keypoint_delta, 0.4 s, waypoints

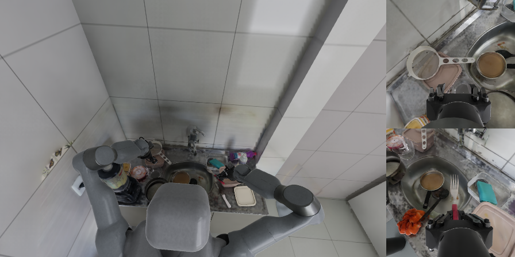R 204 1100 575, -34 87 36, 72 -1 70, 15. L -269 1074 695, 12 93 34, 72 16 -68, 63. Camera 1400, 2 72 69, 100 -3 0

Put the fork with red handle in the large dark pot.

R454498487504494519483495498 L487504518492501494517499500
